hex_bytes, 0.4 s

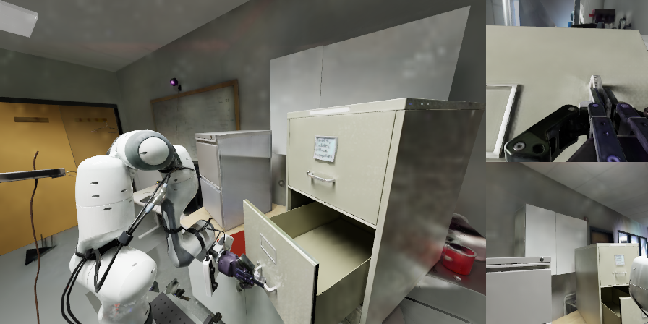R 38 510 411, 84 0 -54, 0 100 -1, 10. Camera 730, -1 23 97, 100 5 0

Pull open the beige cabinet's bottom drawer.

8048018067FD8098038B1
